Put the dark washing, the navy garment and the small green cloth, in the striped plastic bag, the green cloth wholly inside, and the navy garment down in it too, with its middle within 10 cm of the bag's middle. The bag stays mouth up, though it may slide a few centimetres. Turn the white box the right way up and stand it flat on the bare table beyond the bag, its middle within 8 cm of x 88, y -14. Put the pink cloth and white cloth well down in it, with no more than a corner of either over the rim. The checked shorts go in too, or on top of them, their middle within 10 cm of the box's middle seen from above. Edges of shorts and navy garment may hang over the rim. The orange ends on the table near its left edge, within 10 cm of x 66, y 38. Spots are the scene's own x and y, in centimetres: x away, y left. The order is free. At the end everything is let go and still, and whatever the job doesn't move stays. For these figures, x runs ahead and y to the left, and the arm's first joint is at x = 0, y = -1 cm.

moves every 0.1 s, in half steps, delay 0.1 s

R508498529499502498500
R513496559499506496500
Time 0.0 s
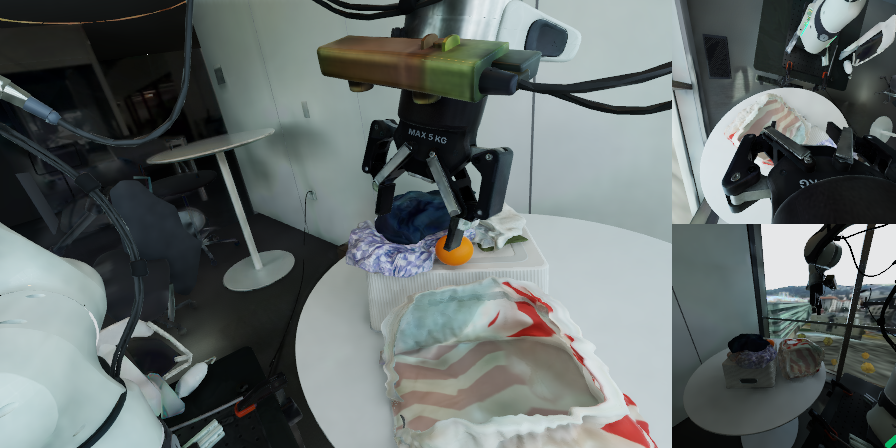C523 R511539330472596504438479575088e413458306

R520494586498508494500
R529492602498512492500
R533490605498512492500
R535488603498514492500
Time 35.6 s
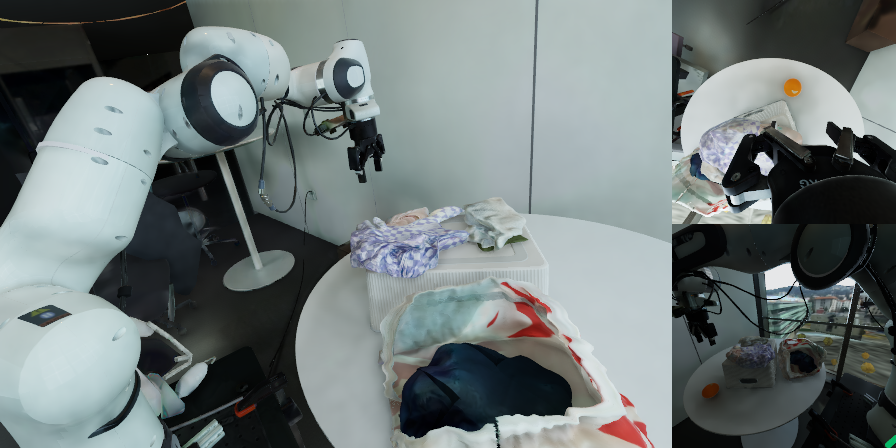C523 R511565475501600501556499583088e445497373

R523470399500444500500
R521472399502444499500
R522472401502442499500
R524472401502442499500
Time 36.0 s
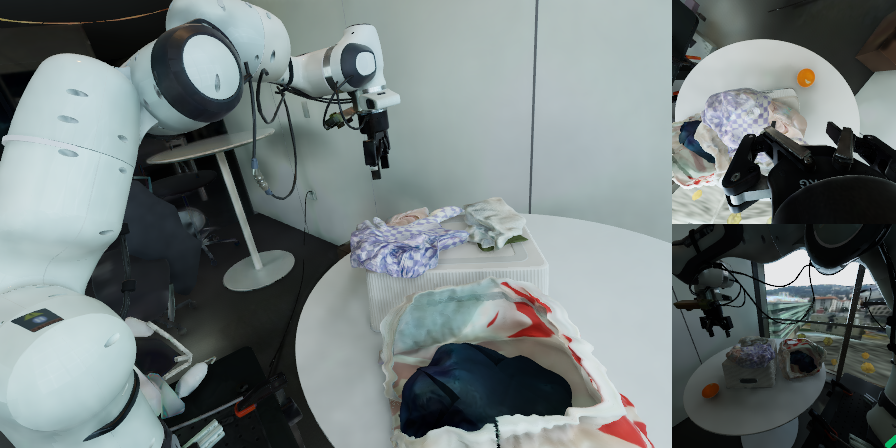C523 R517561461500600499534501594088e445487365

R524472403502442499500
R524474403503444497500
R525474405503444497500
R525474405503442497500
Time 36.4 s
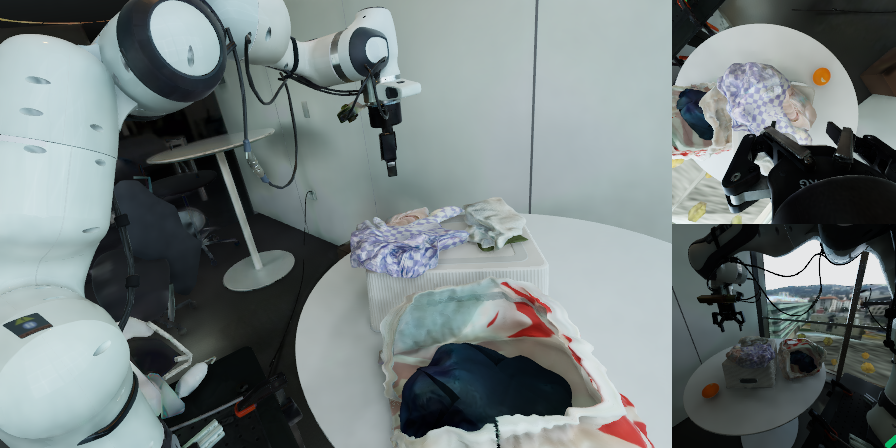C523 R523556448498600499510501600088e445480357

R525474407503442497500
R525474407503442495500
R523476413503446495500
R514482434503458495500
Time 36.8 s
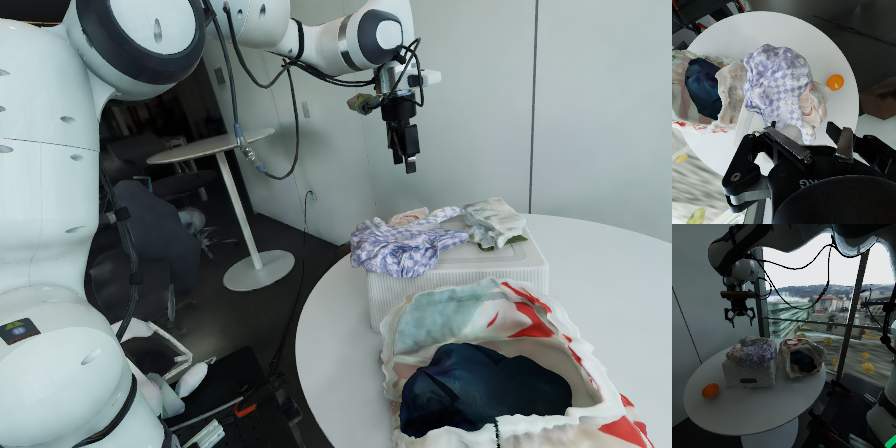C523 R528552435498600499485501599088e445475350

R511484446503462495500
R508488452503466495500
R507490457501468496500
R508492461500472494500
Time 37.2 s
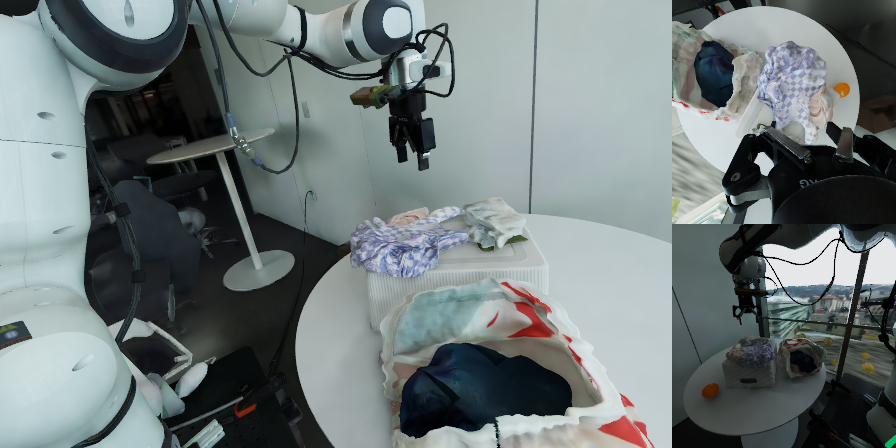C523 R531550427497600500469500595088e444473346

R507492465500476494500
R503494472500480494500
R502494477501482496500
R502494477501482496500
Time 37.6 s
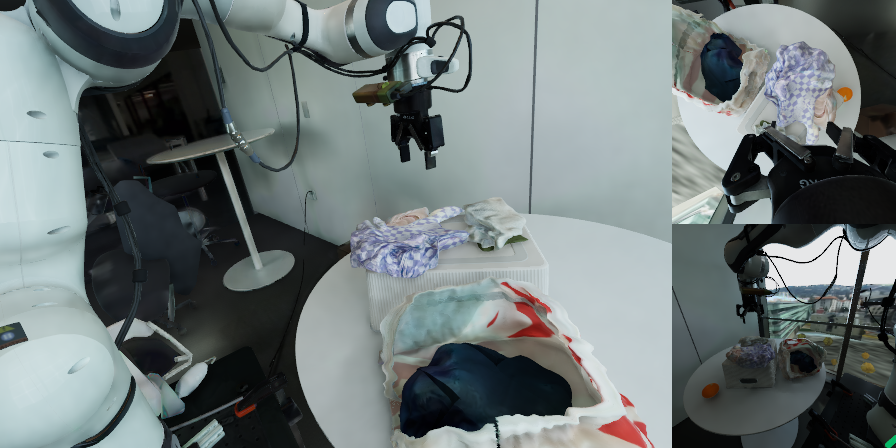C523 R533548423498600499462500593088e444472344

R504494474501482496500
R503494472501482496500
R500496477501484496500
R497496482501486496500
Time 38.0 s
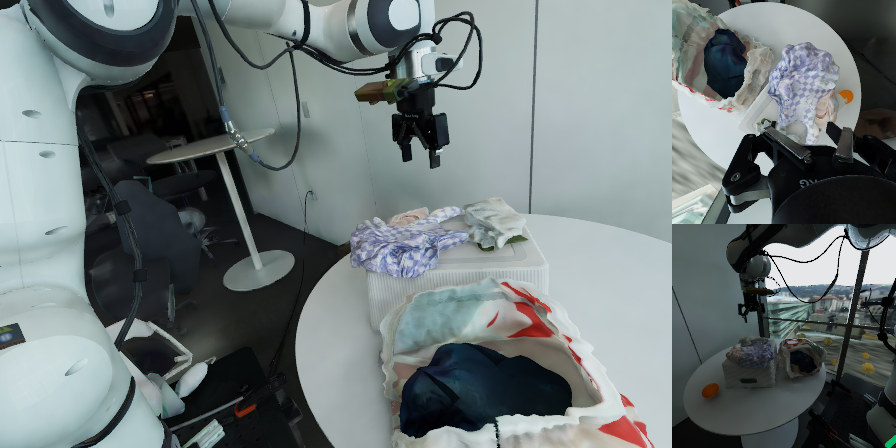C523 R534548421498600499458500591088e444471343

R496498486501490496500
R496498491501490496500
R496500491501492496500
R496500491501492496500
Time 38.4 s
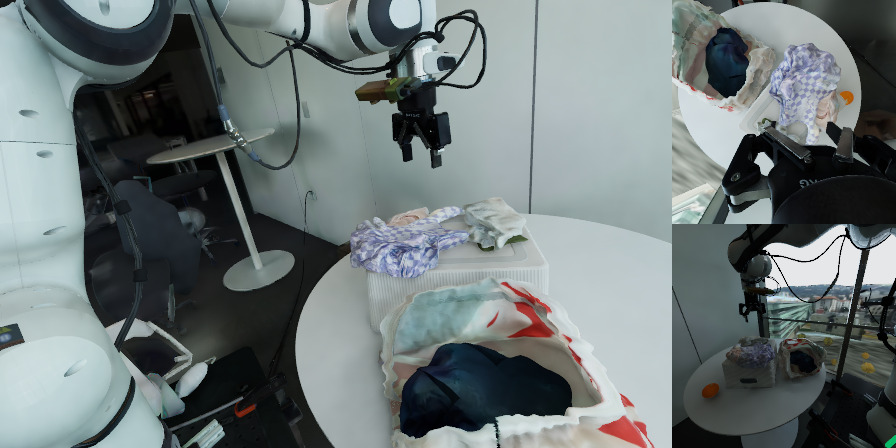C523 R534548420498600499456499590088e443471342

R498498492501494496500
R498498494501496496500
hold
hold
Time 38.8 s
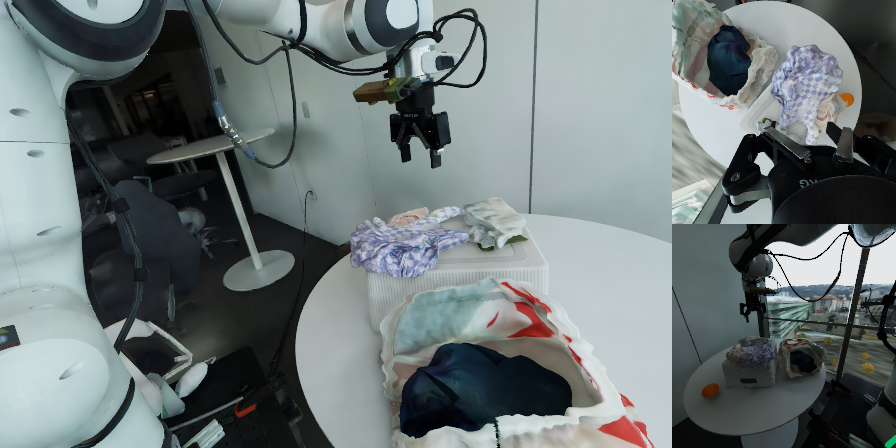C523 R533547419499600500453500589088e442470341

hold
R502502501
R504502501
R504502501
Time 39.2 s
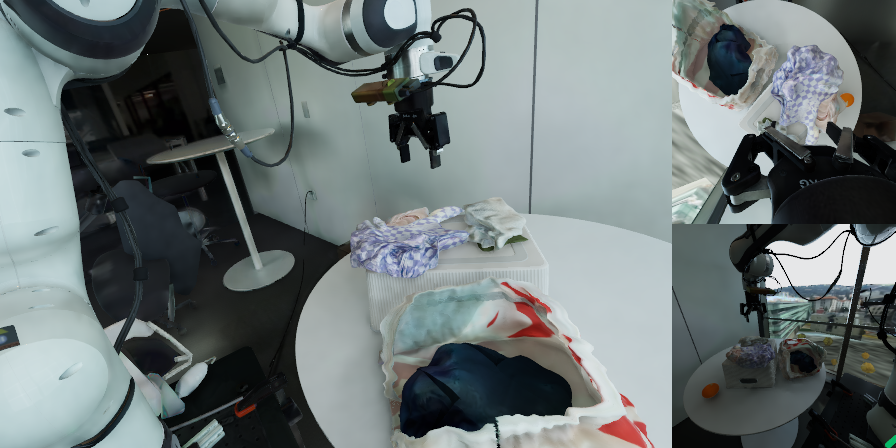C523 R533547418500600500453500588088e442469340

R505500503
R503500503
R503500503
R503500503
R503500503
R503500503
R503500503
R503500503
R503500503
R503500503
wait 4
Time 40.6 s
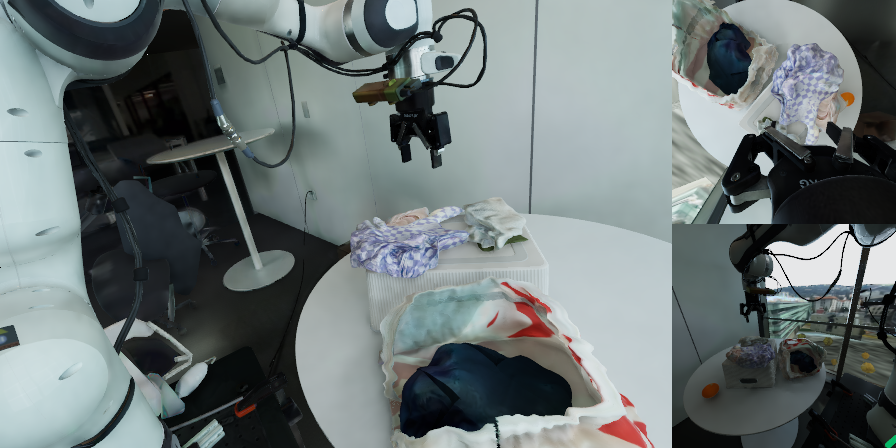C523 R534547419500600500453500588088e442470340

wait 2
R491530498500496500500
R487560497500494500500
R481586497500490500500
R478602495500488500500
R474604496500488500500
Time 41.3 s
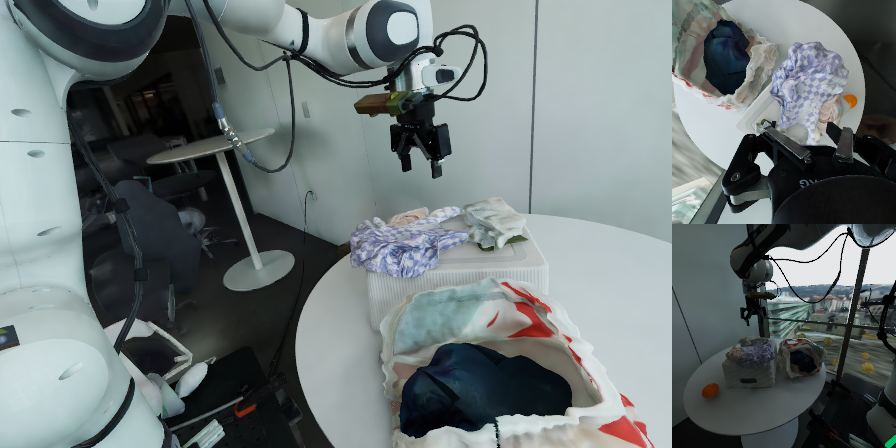C523 R533555419500600499451500587088e443470341

R474602494502488499500
R476600494501490498500
R478598495501492498500
R480596495501492498500
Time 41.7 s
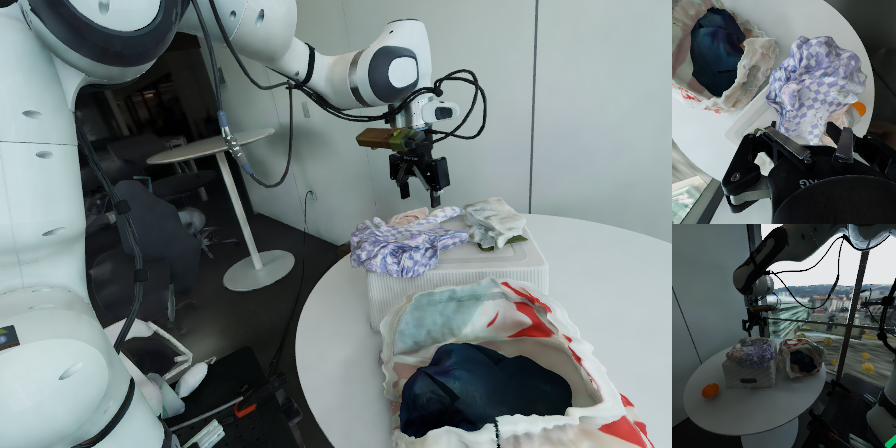C523 R531570419499600499448501585088e444471343

R484568496502494499500
R488560495
R491552496
R493548498
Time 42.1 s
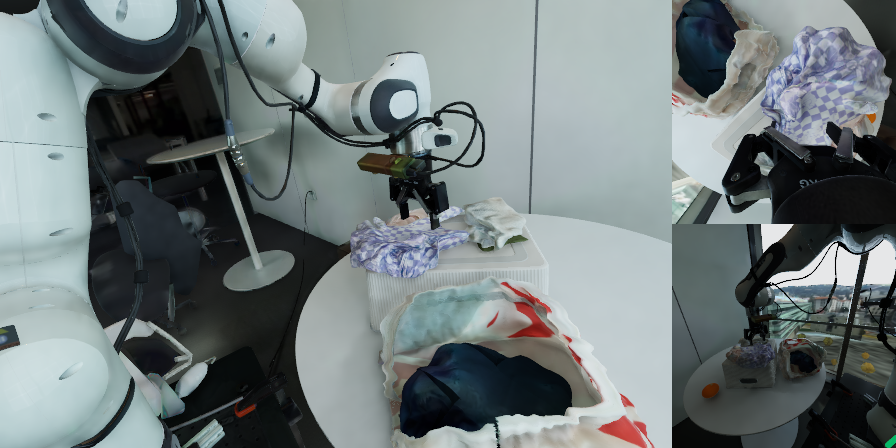C523 R530581419499600498446501584088e446473345

R491544498
R491540498
R491534498
R491528498
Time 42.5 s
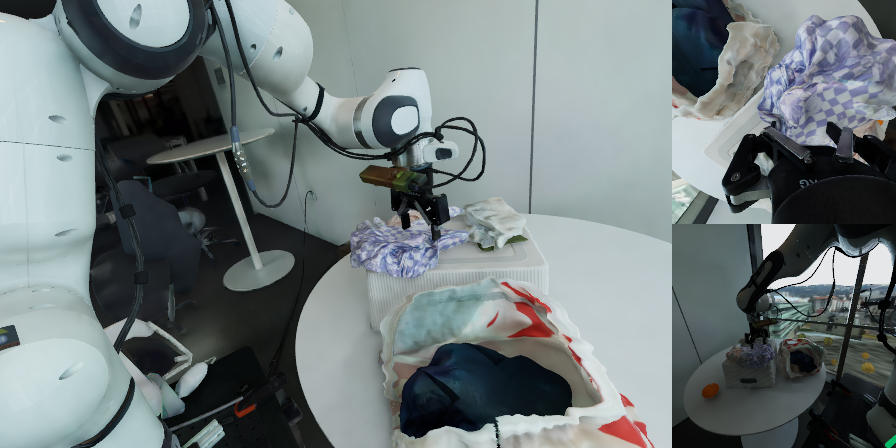C523 R530588418499600498446501584088e447475346

R491518498
R491518498
R491522498
R491528498
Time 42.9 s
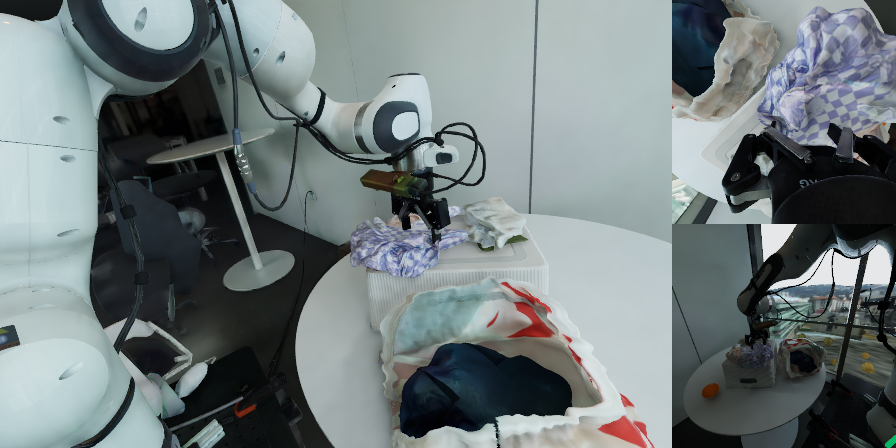C523 R530590418500600498446501584088e447475347

R491530498
R489528497502498499460
R489526497502500499460
R488526495502500499460
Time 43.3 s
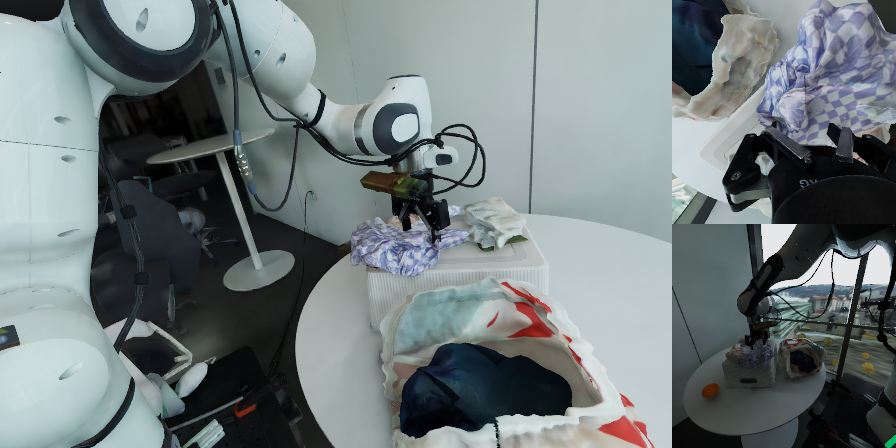C523 R530590419500600499445501584081e448475347

R491530488501500502460
R491534482501502502460
R492538477499502502460
R492542477499502504460
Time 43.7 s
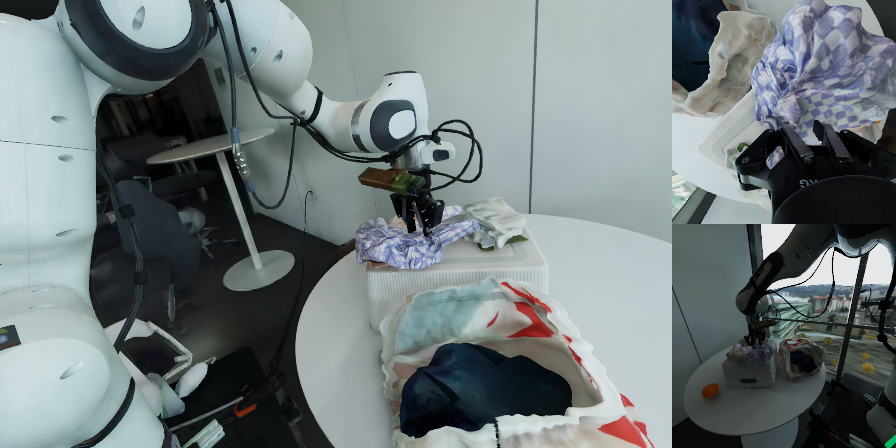C523 R530588421502600501445500583041e447475346

R490544478499502504464
R485544481499500504474
R485544483499500504476
R485542483499500504476
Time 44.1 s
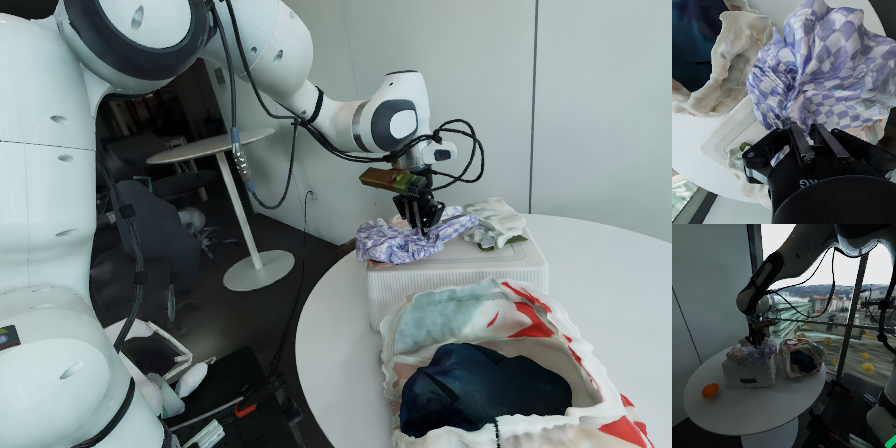C523 R530588420502600500445501584024e447475346

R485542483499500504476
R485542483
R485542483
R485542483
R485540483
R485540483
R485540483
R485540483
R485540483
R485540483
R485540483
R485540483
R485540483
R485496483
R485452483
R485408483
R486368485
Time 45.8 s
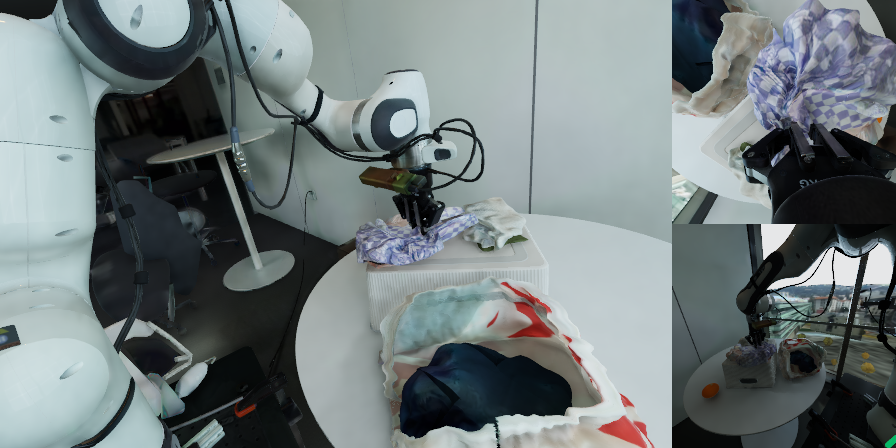C523 R530586420501600500445501584023e446474346

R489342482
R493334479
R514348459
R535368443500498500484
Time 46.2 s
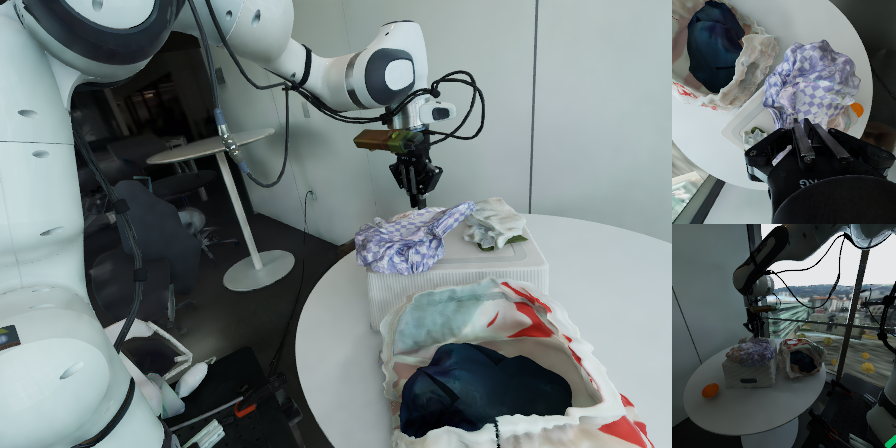C523 R531565420501600501445500584012e443470341

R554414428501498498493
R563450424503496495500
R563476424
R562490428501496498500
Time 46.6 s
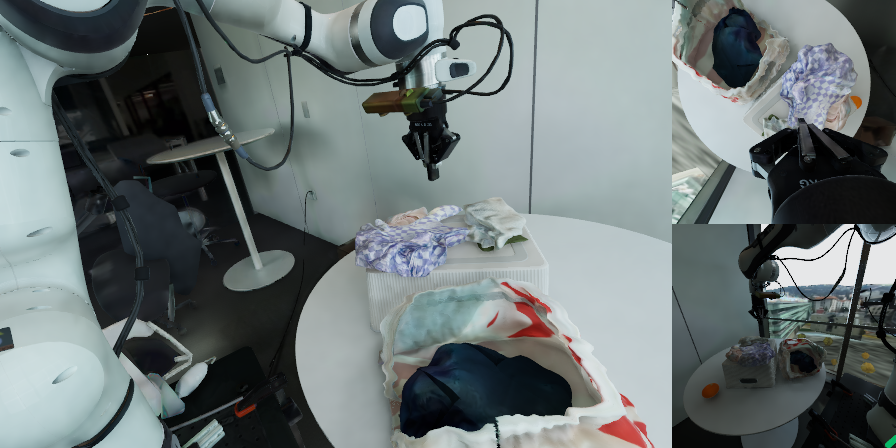C523 R539551411503600502446500584000e442468337

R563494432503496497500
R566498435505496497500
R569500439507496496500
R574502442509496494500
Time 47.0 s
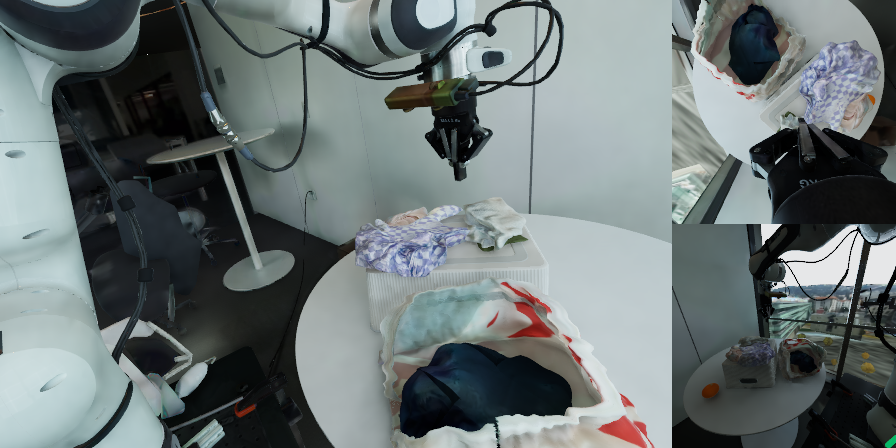C523 R549550399505600502445502583000e444468335

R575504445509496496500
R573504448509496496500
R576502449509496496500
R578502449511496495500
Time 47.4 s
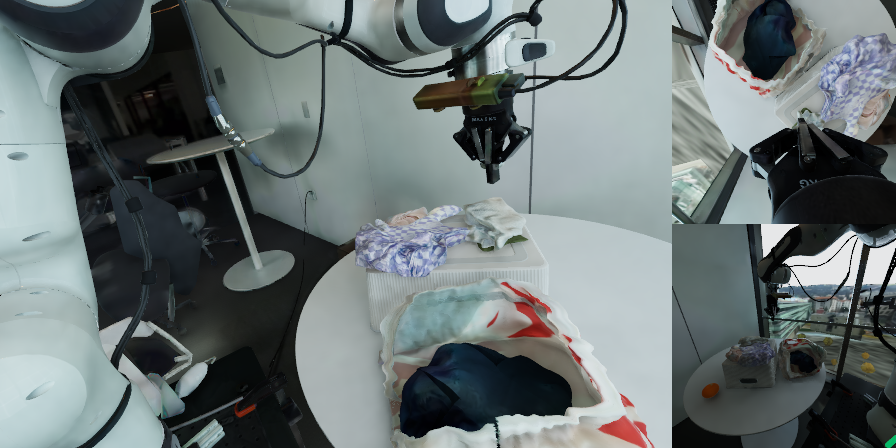C523 R560550389508600503444502583000e447469333

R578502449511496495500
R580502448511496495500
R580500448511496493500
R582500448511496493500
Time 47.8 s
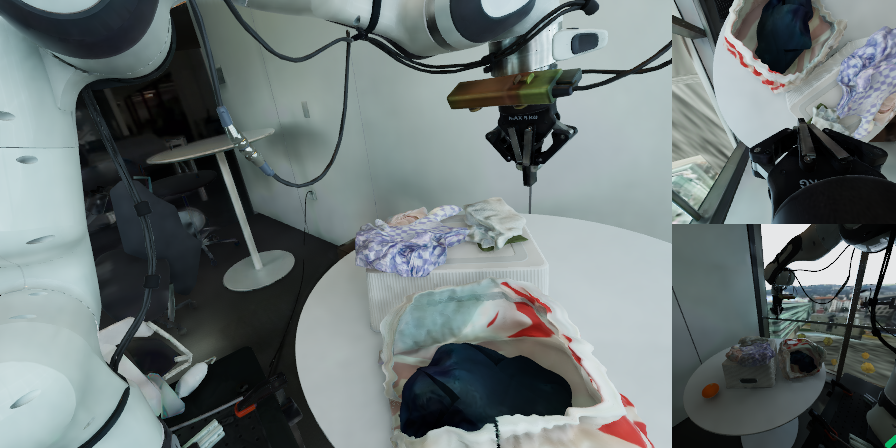C523 R570550379511599505443502582000e452472332

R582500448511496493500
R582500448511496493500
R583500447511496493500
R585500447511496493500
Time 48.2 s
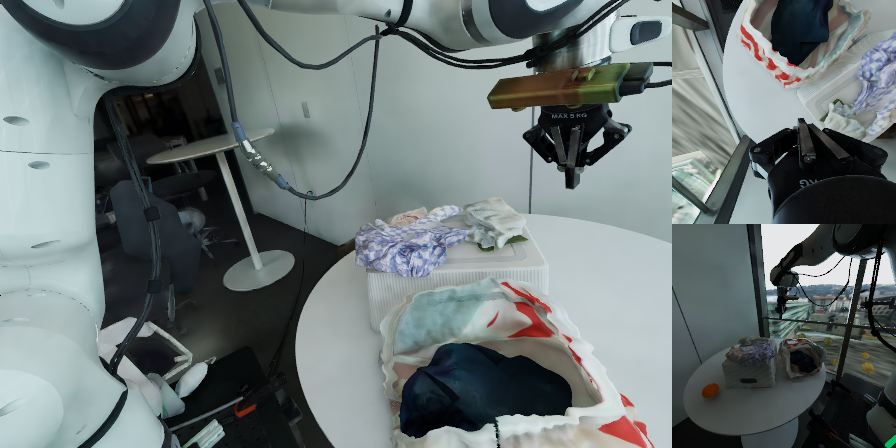C523 R581550369513599508442502581000e457475331

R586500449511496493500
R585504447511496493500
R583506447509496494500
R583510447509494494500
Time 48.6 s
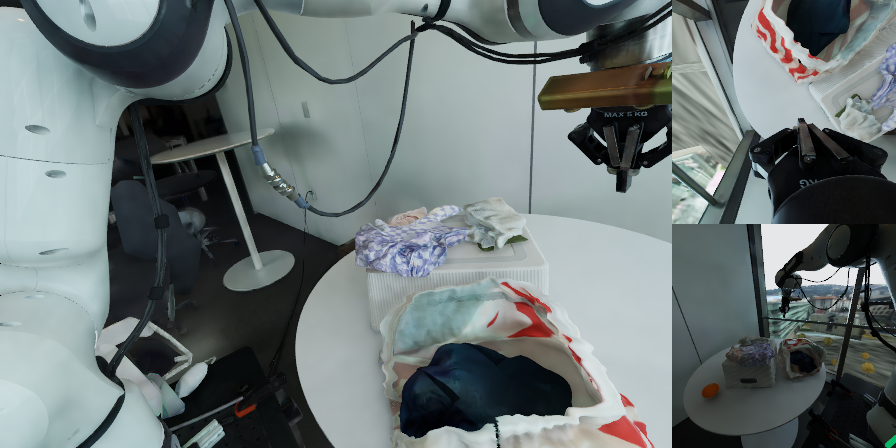C523 R592550359517598510441501581000e464479329

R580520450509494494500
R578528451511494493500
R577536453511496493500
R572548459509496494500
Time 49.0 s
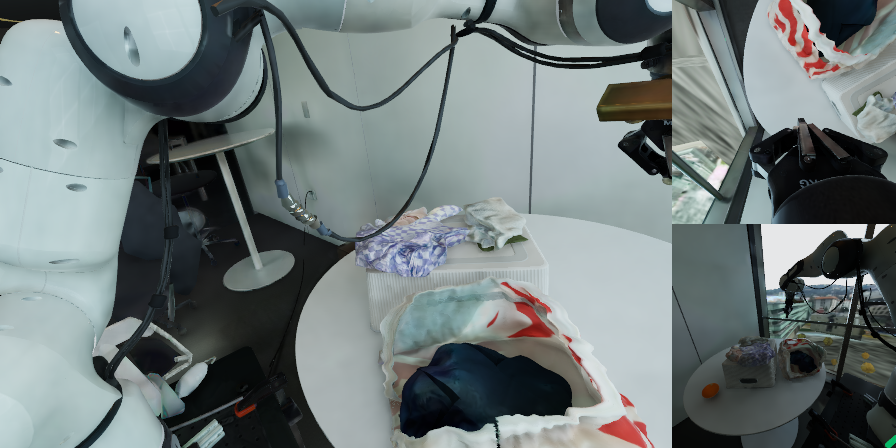C523 R603554350519597512440502580000e471486327

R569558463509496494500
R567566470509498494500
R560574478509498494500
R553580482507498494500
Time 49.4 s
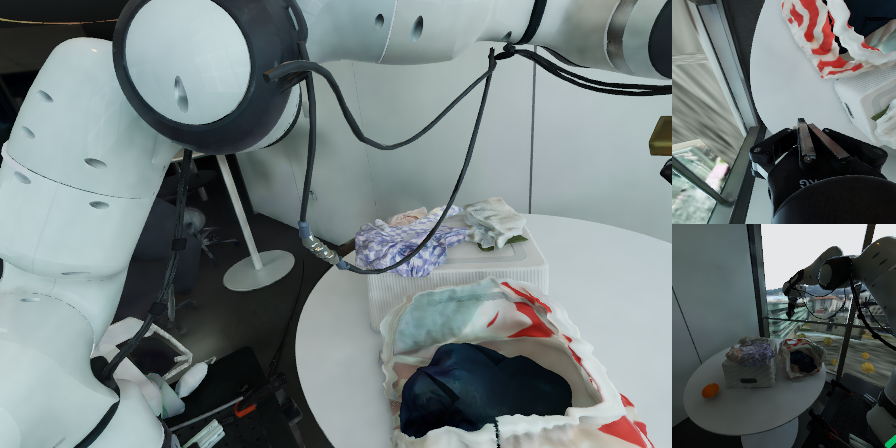C523 R611563342520597513440501580000e478494324

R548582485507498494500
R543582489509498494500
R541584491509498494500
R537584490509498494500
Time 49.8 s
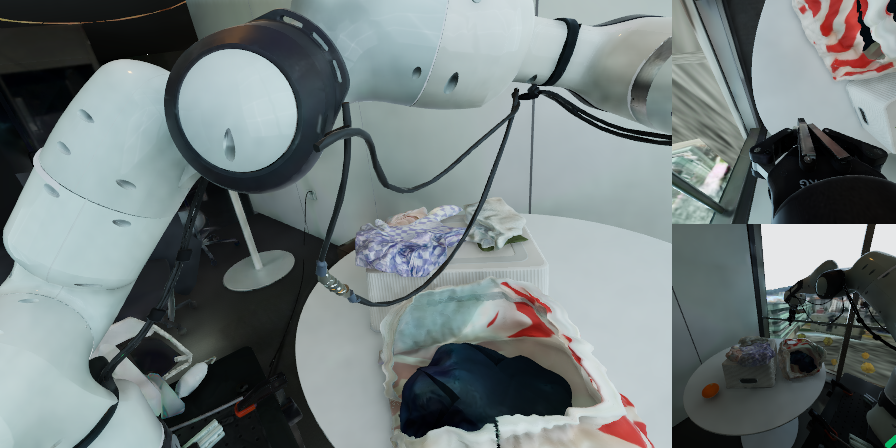C523 R615577339520597514439501579000e483502323

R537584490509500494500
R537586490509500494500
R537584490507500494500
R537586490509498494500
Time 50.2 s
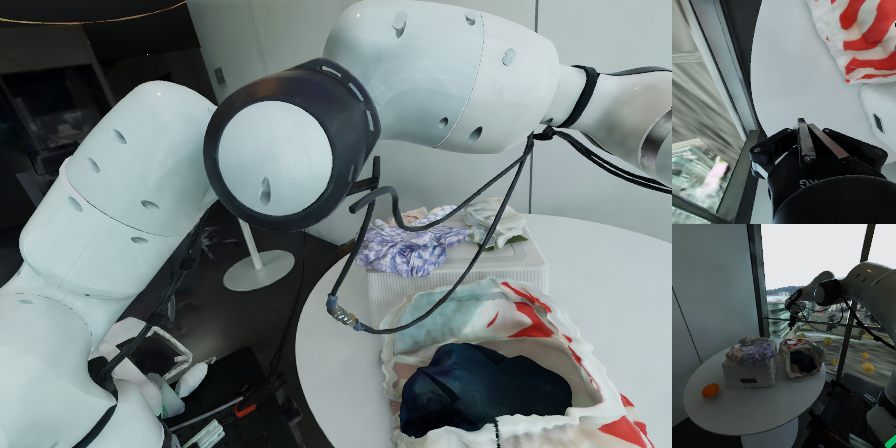C523 R618591336520597515439501579000e486509322

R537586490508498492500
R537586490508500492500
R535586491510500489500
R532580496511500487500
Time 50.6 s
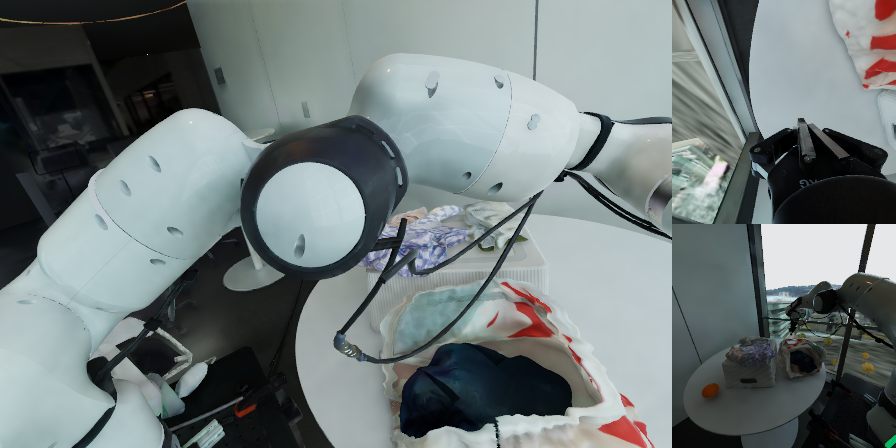C523 R621606334521597515439500579000e490519321

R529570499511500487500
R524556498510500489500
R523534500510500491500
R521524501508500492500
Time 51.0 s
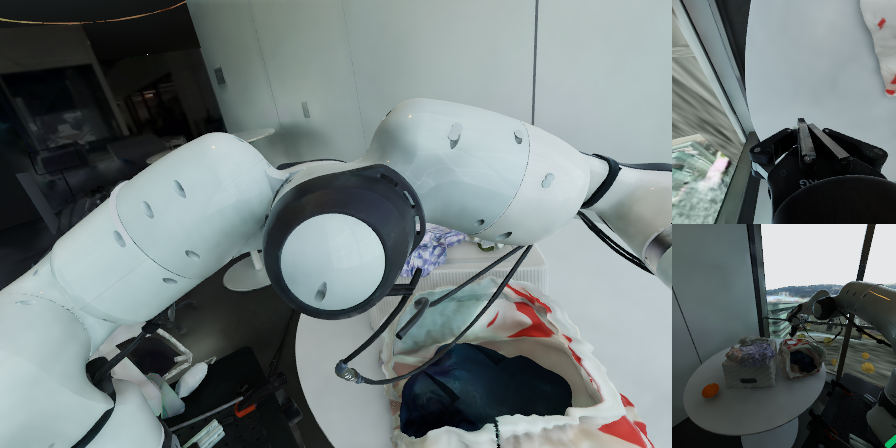C523 R623618333524596517439501579000e491526320

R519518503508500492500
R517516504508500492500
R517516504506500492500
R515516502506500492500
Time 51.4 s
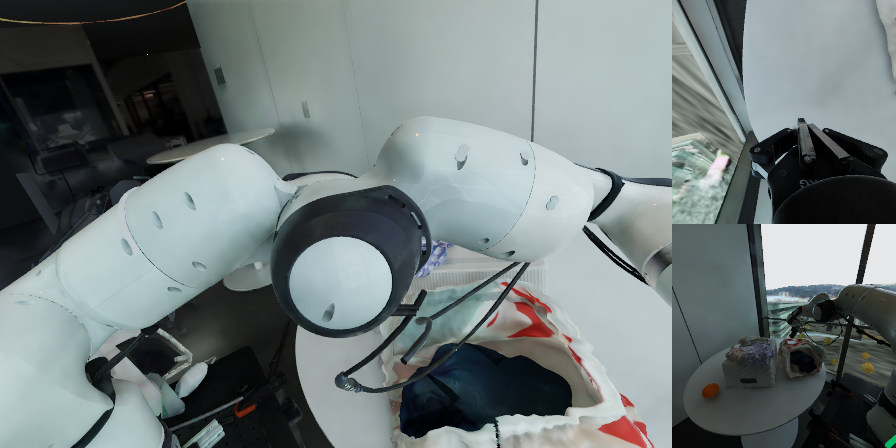C523 R623622333525595519439500579000e492529319

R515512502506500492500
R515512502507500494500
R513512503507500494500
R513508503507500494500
